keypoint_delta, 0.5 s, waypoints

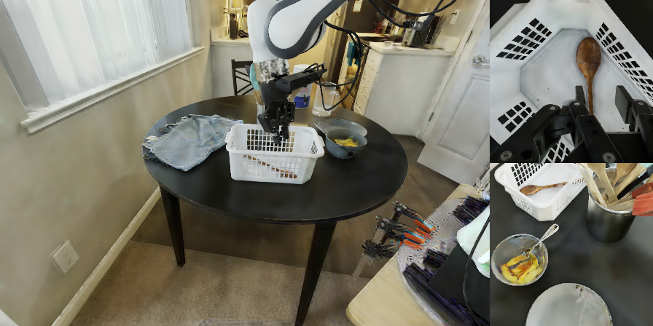R 112 316 627, 22 97 -12, -72 8 -69, 37. Camera 449, 1 55 84, 100 -2 0

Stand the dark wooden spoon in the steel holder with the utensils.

R494511511501501508498501497
